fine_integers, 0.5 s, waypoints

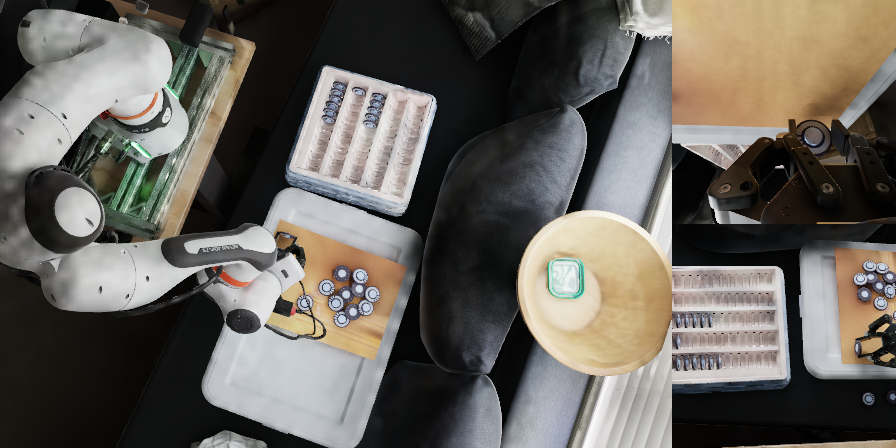R 346 -118 -148, -7 65 -76, -100 -5 5, 41. Camera 553 -318 1200, -7 20 -98, 94 34 0
34583,-11850,-14830,-18604,18028,7354,4122

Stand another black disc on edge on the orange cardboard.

34878,-12270,-15798,-18682,18006,7266,5517
